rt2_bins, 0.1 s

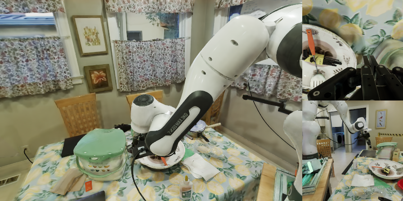R 598 179 215, 31 -16 -94, 47 88 1, 7. Camera 161 560 711, 63 -69 -36, -76 -65 -6

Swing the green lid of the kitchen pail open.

0 130 137 128 125 123 129 255
